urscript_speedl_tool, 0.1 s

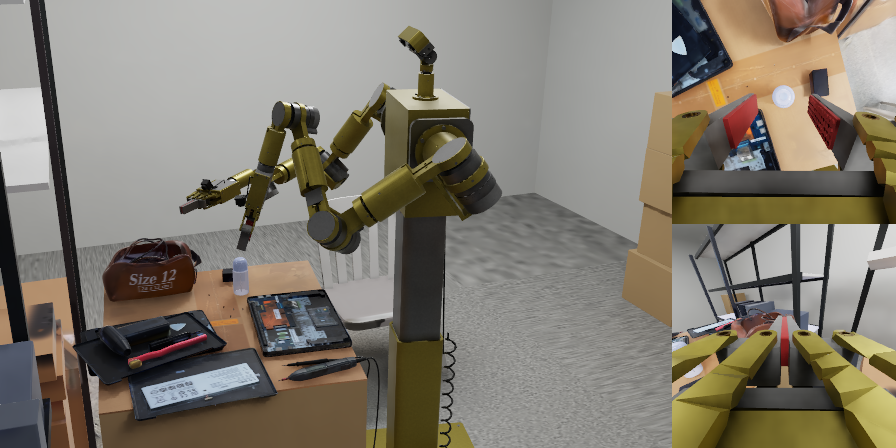R -429 694 2028, -50 6 -86, -86 8 51, 0. L -235 704 1801, -30 95 2, 5 0 100, 56. Base. Head 0 43. Camera 852, 0 34 94, 100 0 0

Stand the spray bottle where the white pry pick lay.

speedl(in_tool([0.000, 0.000, 0.000, 0.00, 0.00, 0.00]), a=5) # right
rq_move(255) # right
speedl(in_tool([-0.045, -0.048, -0.099, 0.04, -0.03, -0.02]), a=5) # left
rq_move(77) # left
set_base([0.000, 0.000, 0.00])
set_head([0.00, 0.00])
